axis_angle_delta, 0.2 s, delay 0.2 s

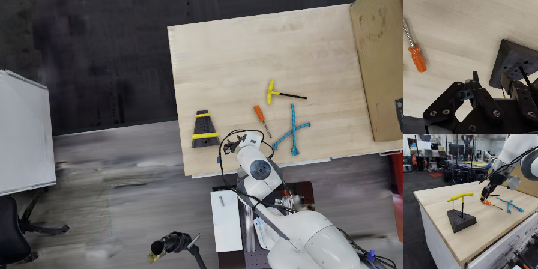R 455 186 152, 35 10 -93, -31 95 -2, 45. Camera 416 339 1271, 7 -1 -100, -9 -100 0

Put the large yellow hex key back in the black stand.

position: 2.5 -5.1 -0.9; rotation: -0.28 0.72 0.64 16.8; gripper: 4.5
